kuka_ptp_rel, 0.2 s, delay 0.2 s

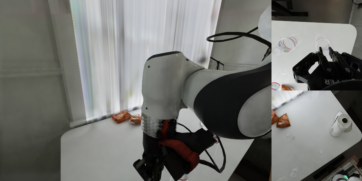R joints 29 7 25 -124 -4 131 57, 327 446 194, -2 2 -100, 1 100 2, 27. Camera 172 626 533, 77 -56 -30, -58 -81 1

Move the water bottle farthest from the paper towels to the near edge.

PTP_REL {A1 -0.06, A2 -0.04, A3 0.05, A4 -0.04, A5 0.12, A6 0.19, A7 -0.05}
GRIP(57.6)
